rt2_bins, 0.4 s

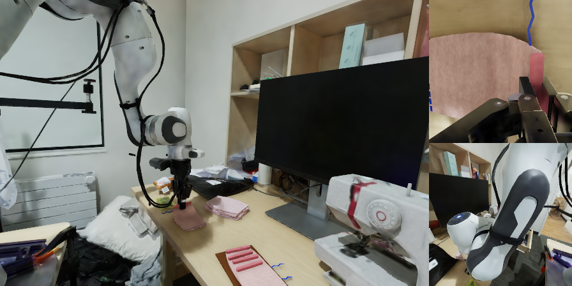R 483 185 36, -2 -14 -99, -5 99 -14, 11. Camera 206 -477 374, 52 84 -15, 85 -52 3

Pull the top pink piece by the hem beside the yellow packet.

0 127 133 125 128 128 128 255
